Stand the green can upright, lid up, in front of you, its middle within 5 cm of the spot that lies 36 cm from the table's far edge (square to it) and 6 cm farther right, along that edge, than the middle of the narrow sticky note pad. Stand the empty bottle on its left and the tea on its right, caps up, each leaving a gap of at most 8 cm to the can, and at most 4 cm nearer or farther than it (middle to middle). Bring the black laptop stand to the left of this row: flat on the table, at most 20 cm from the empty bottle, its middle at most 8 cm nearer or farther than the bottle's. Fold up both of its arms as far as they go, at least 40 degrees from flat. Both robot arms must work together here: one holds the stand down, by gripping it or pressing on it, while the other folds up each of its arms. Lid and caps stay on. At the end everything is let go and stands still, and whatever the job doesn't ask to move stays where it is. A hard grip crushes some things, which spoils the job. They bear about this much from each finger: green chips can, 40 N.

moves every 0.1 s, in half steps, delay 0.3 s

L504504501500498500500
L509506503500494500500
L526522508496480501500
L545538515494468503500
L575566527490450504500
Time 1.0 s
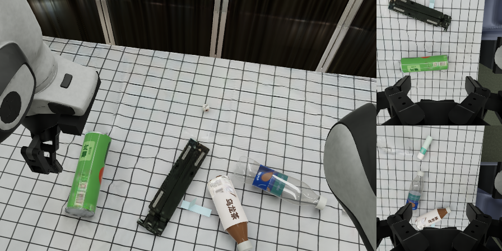C560 R566641301499600500487500401085e548554186 L447641322501600499482499402085e426554207

L599592535488436504500
L614614541485426506500
L619626546483420507500
L619630550483418509500
L620632552483418509500
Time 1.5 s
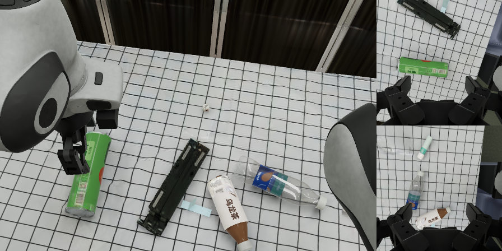C560 R566641301499600500487500401085e548554186 L455646323499600499503499400085e428552212

L620634552485418510500
L618634552488420512500
L607636552490426514500
L599636551492430515500
L584630544494442515500
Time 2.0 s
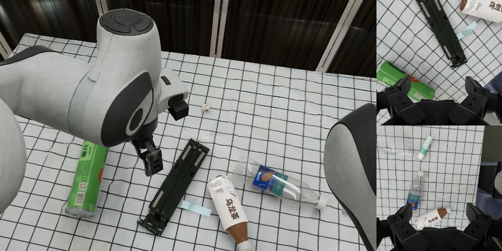C560 R566641301499600500487500401085e548554186 L478670330494599490556495417085e438548243

L573624537494452513500
L553602526495468509500
L534582521497478507500
L517552518501488504500
L506530515503494504500
